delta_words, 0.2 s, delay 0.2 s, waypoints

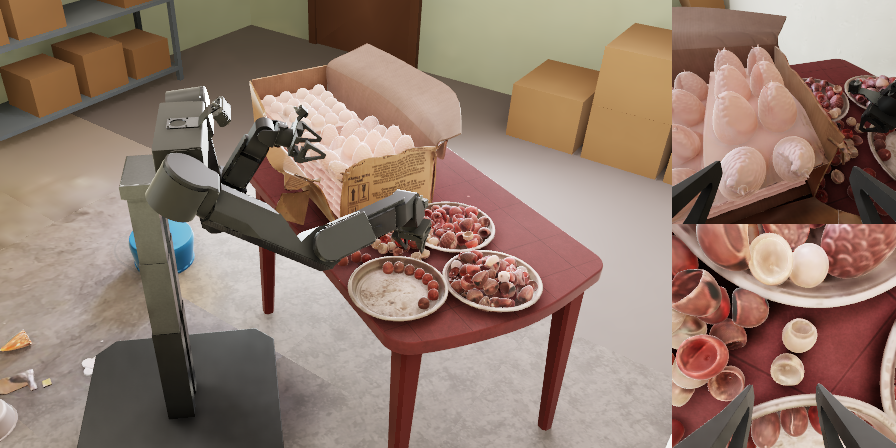R 221 1164 1585, 20 97 11, 86 -12 -50, 48. L -48 953 1791, 92 37 13, 14 1 -99, 99. Camera 1217, 0 56 83, 100 0 0

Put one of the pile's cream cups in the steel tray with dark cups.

R right 8 down 21 near 1 cw 1 close 1
